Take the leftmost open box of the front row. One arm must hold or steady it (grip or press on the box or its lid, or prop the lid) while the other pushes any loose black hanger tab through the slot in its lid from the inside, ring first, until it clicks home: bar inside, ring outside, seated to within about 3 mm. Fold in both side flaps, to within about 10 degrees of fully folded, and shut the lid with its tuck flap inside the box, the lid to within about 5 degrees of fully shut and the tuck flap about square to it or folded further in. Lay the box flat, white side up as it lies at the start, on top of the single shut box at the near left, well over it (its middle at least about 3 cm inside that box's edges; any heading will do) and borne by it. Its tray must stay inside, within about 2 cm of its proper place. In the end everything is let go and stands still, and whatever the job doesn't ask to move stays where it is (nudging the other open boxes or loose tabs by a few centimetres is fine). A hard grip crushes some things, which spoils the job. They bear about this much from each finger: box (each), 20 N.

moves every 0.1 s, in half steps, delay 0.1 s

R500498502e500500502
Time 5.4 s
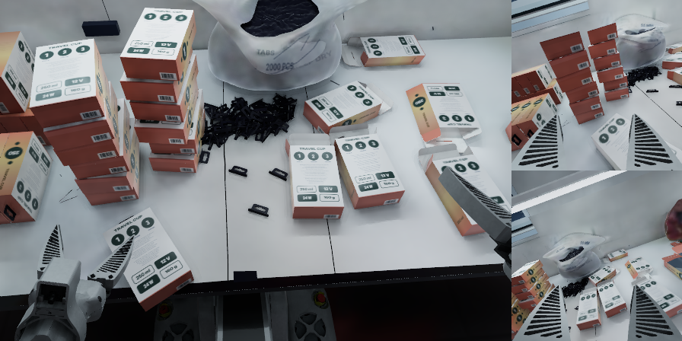C552 R575601321493532594595531497119e585637203 L426654330492537593597526498119e411606169

R496496504502498502500e501504506
R489490507504496504500e501508512
R487482513507494507500e502512520
R483476517509494509500e504516526
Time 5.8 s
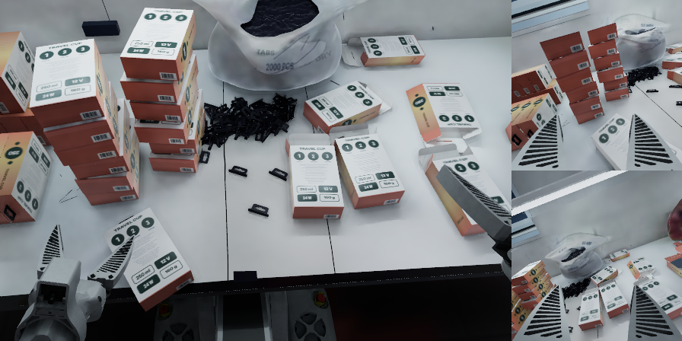C552 R574600322490531595594533499119e585638204 L426654330492537593597526498119e411606169

R480470520511492511500e505518533
R474464522513490513500e507520539
R474460526513490513500e508522547
R472456528515488515500e510522553
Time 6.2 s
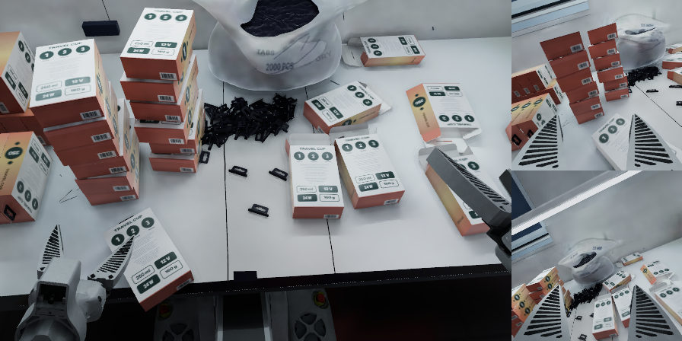C552 R568595326482523596591540508119e586642211 L426654330492537593597526498119e411606169

R466450527515486517500e507522557
R463448529515484517500e509522563
R455444528517482517500e508520569
R455442528517480517500e504520575
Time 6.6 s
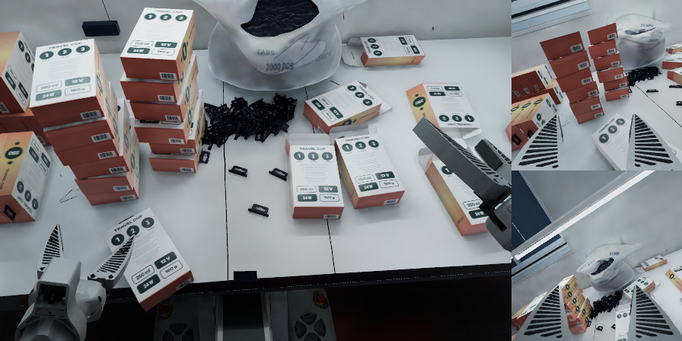C552 R560586332469511594584550522119e587646223 L426654330492537593597526498119e411606169

R450440528515478517500e505516579
R446438528515478517500e505512583
R442438527513478517500e501510584
R438436525511476517500e501506588
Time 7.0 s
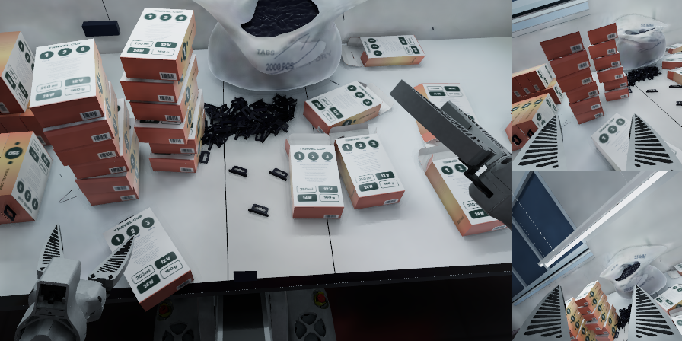C552 R548575337453498588572557540119e587649238 L426654330492537593597526498119e411606169

R432438522511474515500e500500590
R426442520509474513500e496498590
R420444515507472511500e496492590
R416448515505472508500e496486590
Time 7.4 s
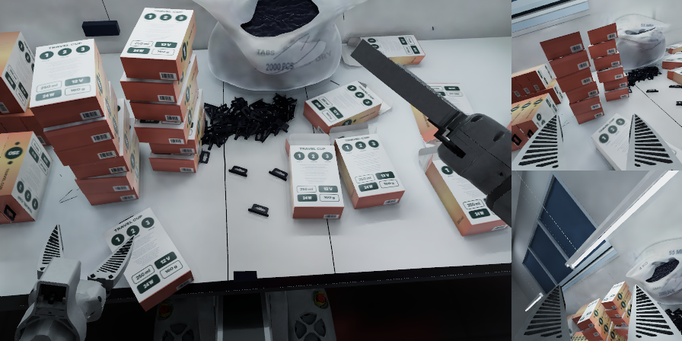C552 R532565341437488576556561556119e587650256 L426654330492537593597526498119e411606169

R410454515503474506500e497482588
R407460512500474502500e495478586
R403468508498474500500e497472586
R397476503498474496500e495470580
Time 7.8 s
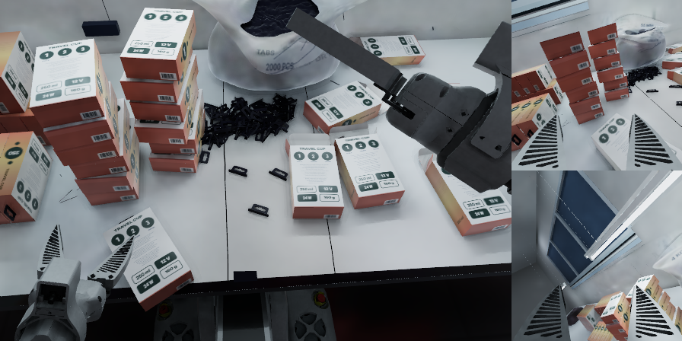C552 R511558343422486561540563566119e585646273 L426654330492537593597526498119e411606169

R395488503497476494500e496466574
R397500505495480490500e496464570
R397512505495482486500e498460566
R399524506493484483500e501458562
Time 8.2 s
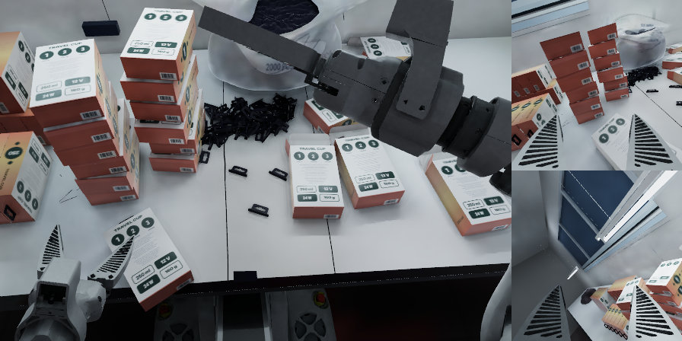C552 R488559342412493546532565570119e584640287 L426654330492537593597526498119e411606169

R405538506492488481500e501456558
R411550511492490477500e504454552
R420564515492492475500e506452549
R432574522494498473500e510452543
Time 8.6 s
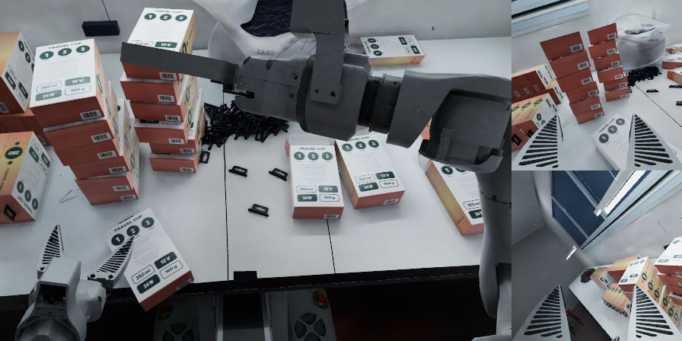C552 R467570342407511536534565568119e584632298 L426654330492537593597526498119e411606169

R444586527492500471500e513452537
R457592533492504471500e515450535
R472600544494508471500e518450530
R490604549495510469500e520450524
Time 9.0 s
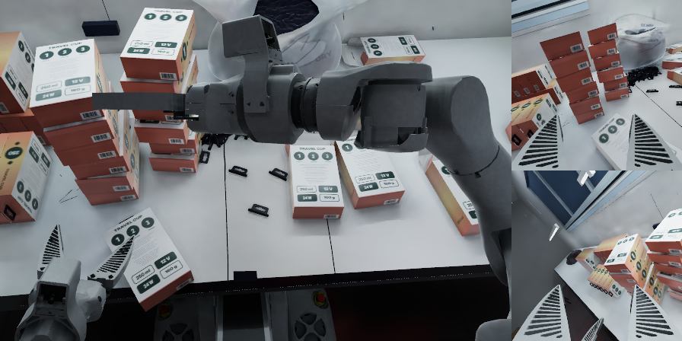C552 R455592346411532533547561564119e586623305 L426654330492537593597526498119e411606169

R505608557495512469500e520450522
R521606562497514470500e523450518
R539606567497518470500e523452514
R554602573499520470500e525454510
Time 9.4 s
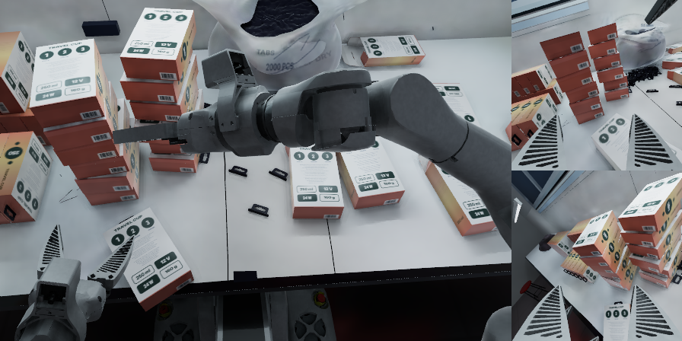C552 R455618355424554537564552556119e590614309 L426654330492537593597526498119e411606169

R566596574498520472500e526454506
R578590575498522474500e528456502
R590582576500524474500e526458498
R600574575500524474500e526460496
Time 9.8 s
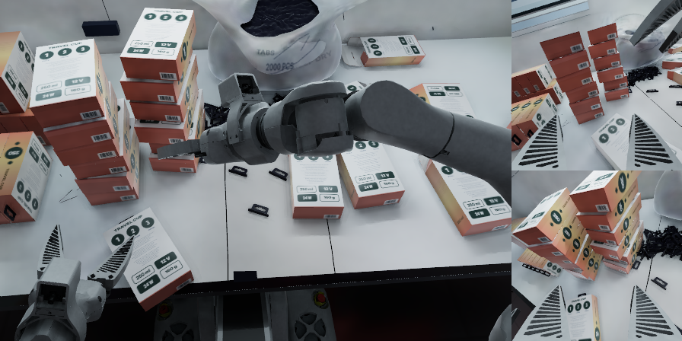C552 R469641367443569543581539545119e595606310 L426654330492537593597526498119e411606169

R604568571500524476500e527462494
R609560567502524478500e527464490
R613552562502522480500e527466488
R614544556502522480500e525468486
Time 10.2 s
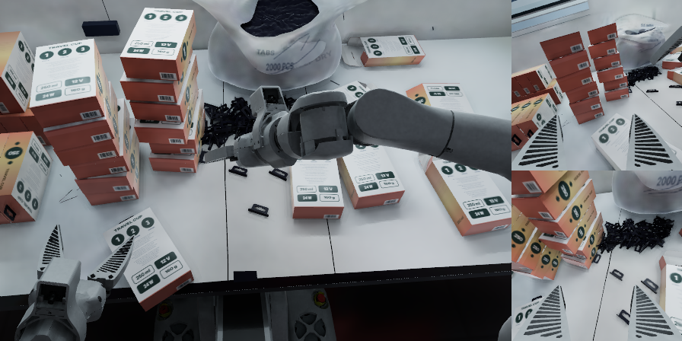C552 R490658378463579549592524531119e600599308 L426654330492537593597526498119e411606169

R612538552501522482500e523472486
R606532547503520484500e521474486
R603526541503520486500e521476486
R595520534503518488500e517478485
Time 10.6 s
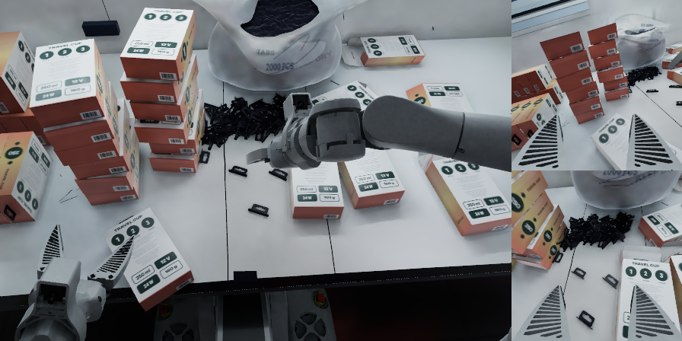C552 R512669386481583553598512518119e605594305 L426654330492537593597526498119e411606169

R588516529503516488500e515482487
R578512525501514490500e513484489
R568508522501512492500e511486491
R559506517503512492500e509490491
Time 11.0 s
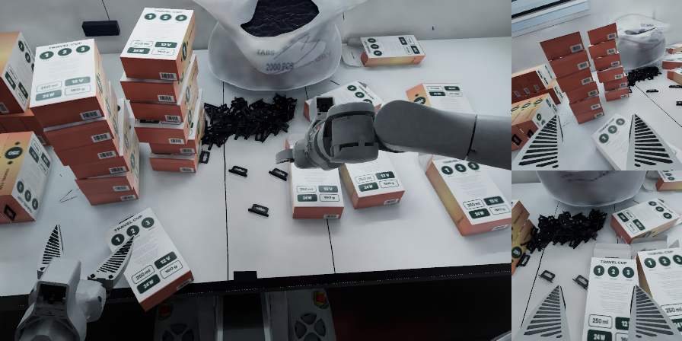C552 R528674390493584554600504508119e608591303 L426654330492537593597526498119e411606169

R547504514502510494500e507492493
R533502511502506496500e506494495
R521500510e504496496
R509498507e502498498
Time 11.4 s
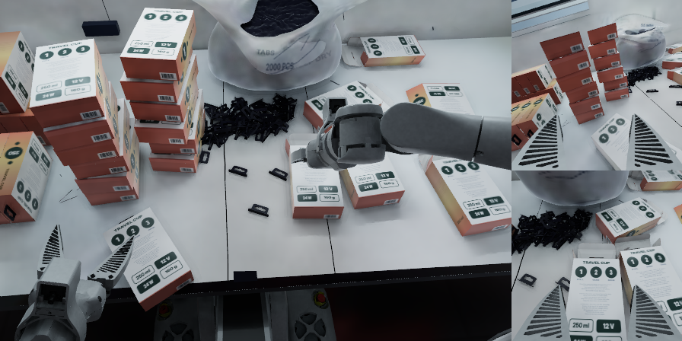C552 R536675391499584554600500503119e609589301 L426654330492537593597526498119e411606169

R504496504
R504496504
R504498504
R502498504
hold
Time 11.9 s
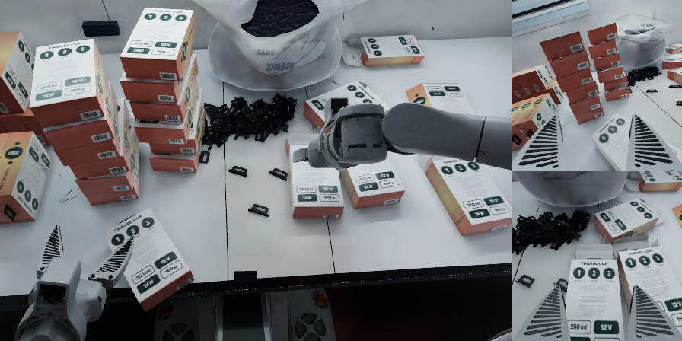C552 R537675392499584555600500502119e609589301 L426654330492537593597526498119e411606169

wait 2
R496518500e496506504
R488548497500502500500e487520511
R483560491e485526511
R487538489e489518507
R495514492
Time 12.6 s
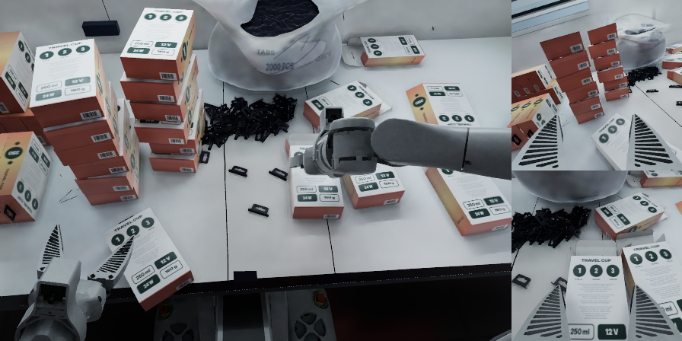C552 R536682392499583555600500501119e608592302 L426654330492537593597526498119e411606169

R498504498
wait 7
R500502500
R500504500
R500504500
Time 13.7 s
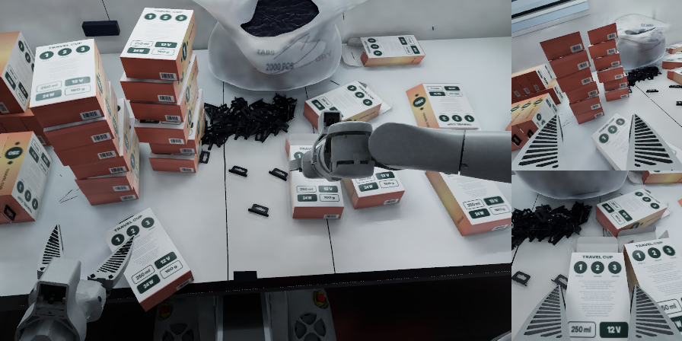C552 R535684391499584555600500501119e608592302 L426654330492537593597526498119e411606169

R500506500e497482508
R500506498e497476508
R498494506
R498500502
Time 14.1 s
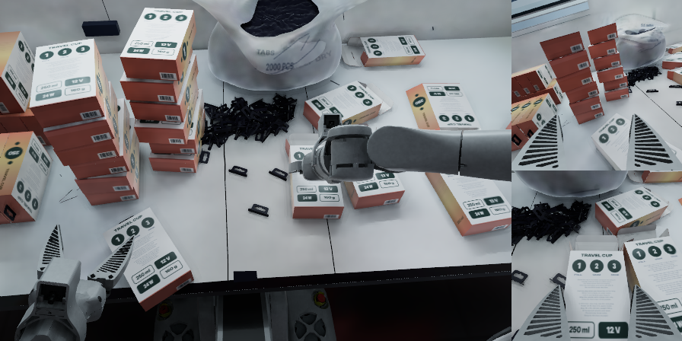C552 R535685392500583555600499502119e607590303 L426654330492537593597526498119e411606169

R500508496
R500508496e495480508
R500510494e495476510
R496494506
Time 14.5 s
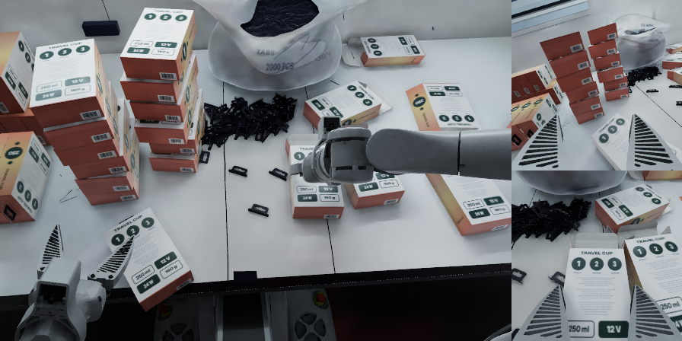C552 R536686391500584555600499502119e607589304 L426654330492537593597526498119e411606169

R498500500
R500508494
R500510494e495480508
R500510494e493476511
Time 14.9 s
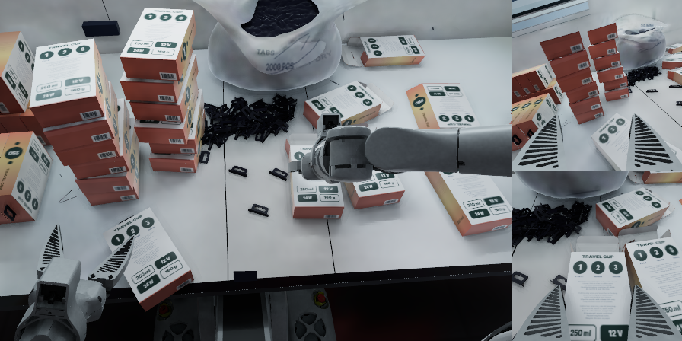C552 R535686391499583555600500502119e607587305 L426654330492537593597526498119e411606169

R498496506
R500502502
R502508496
R502506494e496484506
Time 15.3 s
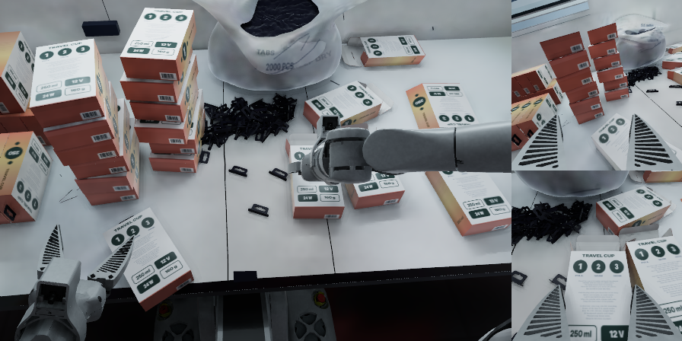C552 R535687392499583556600500502119e606584306 L426654330492537593597526498119e411606169

R502506494e496484506
hold
R500502496
R500504494
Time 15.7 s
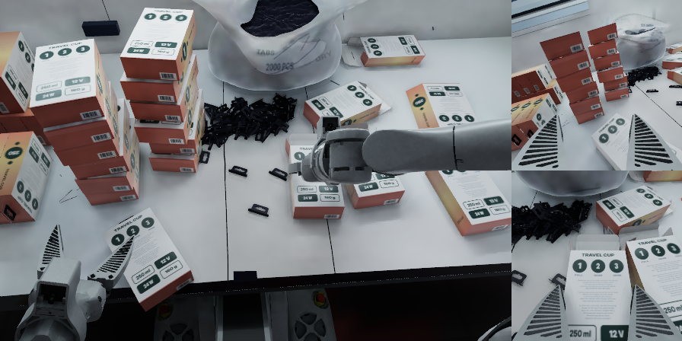C552 R535687392499583556600500502119e606583306 L426654330492537593597526498119e411606169

R500504496
hold
hold
hold
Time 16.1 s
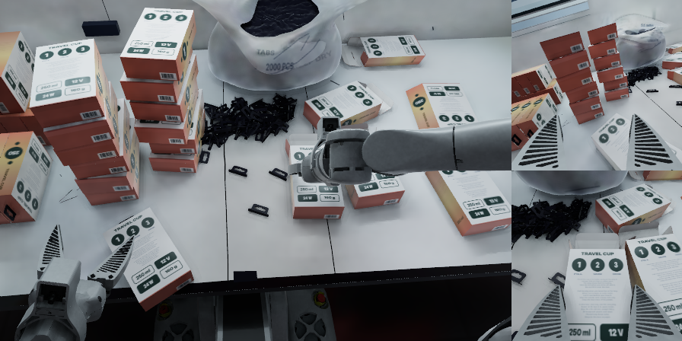C552 R535687391499583555600500502119e606583306 L426654330492537593597526498119e411606169

hold
R500500500500500500495
R500500500500500500495
R500500500500500500495
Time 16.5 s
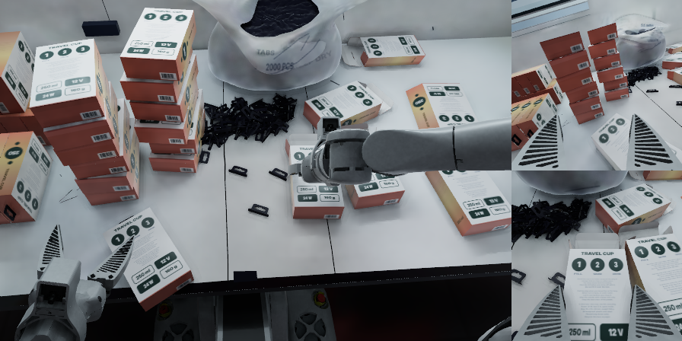C552 R535687391499584555600500502119e606582307 L426654330492537593597526498119e411606169

R500500500500500500507
hold
hold
hold
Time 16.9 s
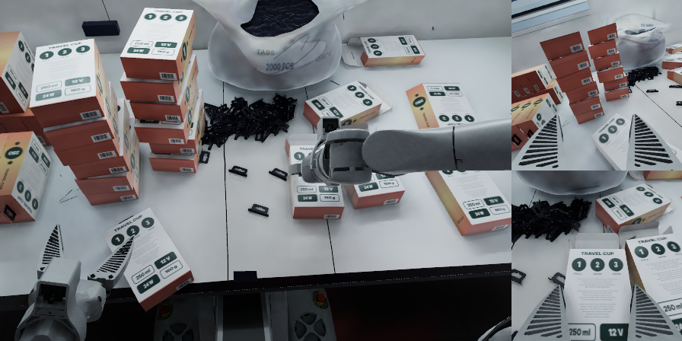C552 R535687391499584555600500502118e606582307 L426654330492537593597526498119e411606169

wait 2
R500498500 L509502507500502498460
L519506516498506496460
R500496500 L524508520498508496472
R500492500e495474508 L520504522498508496500
